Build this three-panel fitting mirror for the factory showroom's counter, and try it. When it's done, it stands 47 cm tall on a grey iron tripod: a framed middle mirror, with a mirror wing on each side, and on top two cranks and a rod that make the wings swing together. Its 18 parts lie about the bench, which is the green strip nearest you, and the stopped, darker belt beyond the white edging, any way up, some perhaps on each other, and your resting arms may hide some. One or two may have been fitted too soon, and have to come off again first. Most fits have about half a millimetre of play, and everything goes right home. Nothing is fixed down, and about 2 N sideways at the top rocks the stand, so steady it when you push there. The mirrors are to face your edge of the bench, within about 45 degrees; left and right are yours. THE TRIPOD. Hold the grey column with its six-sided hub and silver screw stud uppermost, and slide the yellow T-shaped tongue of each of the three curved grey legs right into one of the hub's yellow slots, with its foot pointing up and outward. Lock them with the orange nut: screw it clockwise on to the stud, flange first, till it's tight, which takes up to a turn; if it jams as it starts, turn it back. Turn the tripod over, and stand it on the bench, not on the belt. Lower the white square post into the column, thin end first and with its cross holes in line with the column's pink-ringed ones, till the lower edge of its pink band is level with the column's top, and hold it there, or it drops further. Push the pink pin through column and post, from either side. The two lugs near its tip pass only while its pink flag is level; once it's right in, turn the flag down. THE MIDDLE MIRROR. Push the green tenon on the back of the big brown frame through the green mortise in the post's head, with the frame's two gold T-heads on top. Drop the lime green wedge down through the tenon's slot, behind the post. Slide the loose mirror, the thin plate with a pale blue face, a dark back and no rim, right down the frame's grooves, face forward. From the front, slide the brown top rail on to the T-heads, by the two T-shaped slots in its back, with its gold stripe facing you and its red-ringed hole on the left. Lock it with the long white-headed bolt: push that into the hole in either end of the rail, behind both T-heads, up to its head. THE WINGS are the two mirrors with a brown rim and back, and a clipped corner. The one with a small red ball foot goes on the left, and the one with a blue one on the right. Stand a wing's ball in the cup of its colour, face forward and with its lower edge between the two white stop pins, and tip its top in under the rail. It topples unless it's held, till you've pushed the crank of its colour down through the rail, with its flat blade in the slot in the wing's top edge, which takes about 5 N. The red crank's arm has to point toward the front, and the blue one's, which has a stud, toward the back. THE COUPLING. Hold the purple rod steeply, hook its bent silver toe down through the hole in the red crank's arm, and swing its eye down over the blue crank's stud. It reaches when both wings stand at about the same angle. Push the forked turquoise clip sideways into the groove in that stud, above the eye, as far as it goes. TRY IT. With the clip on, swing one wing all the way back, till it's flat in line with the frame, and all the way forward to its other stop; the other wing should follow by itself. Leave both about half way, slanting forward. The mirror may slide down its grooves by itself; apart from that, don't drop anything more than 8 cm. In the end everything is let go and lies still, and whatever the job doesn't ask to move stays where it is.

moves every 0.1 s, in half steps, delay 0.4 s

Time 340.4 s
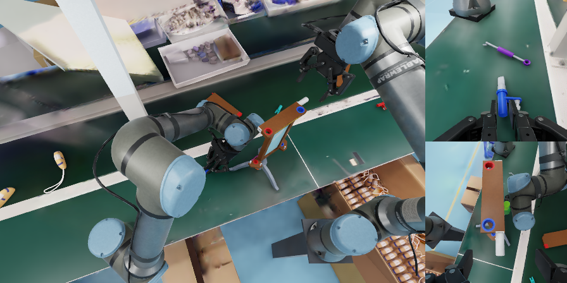C562 R566645367465590474441500581088 L487749343437569464450500587021

L500500500500500500486
L500500500500500500486
L500500500500500500486
hold
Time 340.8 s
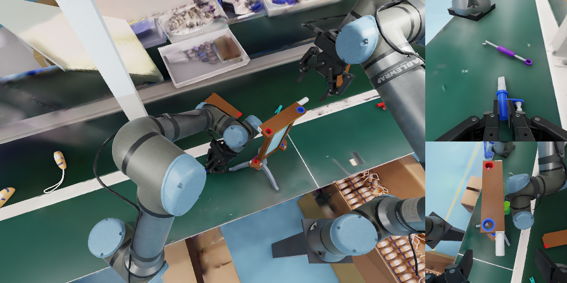C562 R566645367465590474441500581088 L486750343437568464450500587015

hold
hold
hold
L500488500
